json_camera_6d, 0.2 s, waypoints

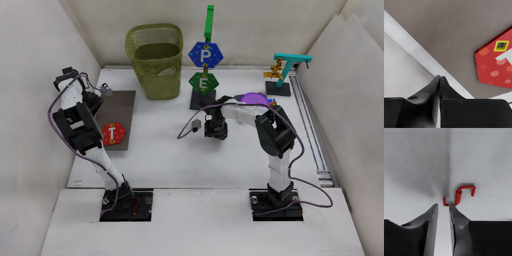R 139 42 1034, -4 51 86, 2 -86 51, 17. L -457 -49 998, 5 35 93, 81 53 -24, 0. Camera 943, 0 -50 -87
{"right": {"position": [0.139, 0.042, 1.034], "rotation": [-0.999, -0.035, -0.025, 0.017, -0.860, 0.511], "gripper": 0.017}, "left": {"position": [-0.457, -0.049, 0.998], "rotation": [0.580, -0.772, 0.260, 0.813, 0.529, -0.243], "gripper": 0.000}}

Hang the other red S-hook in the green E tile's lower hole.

{"right": {"position": [0.138, 0.042, 1.038], "rotation": [-0.999, -0.051, -0.015, 0.037, -0.863, 0.504], "gripper": 0.017}, "left": {"position": [-0.457, -0.049, 0.998], "rotation": [0.580, -0.771, 0.262, 0.813, 0.529, -0.243], "gripper": 0.000}}
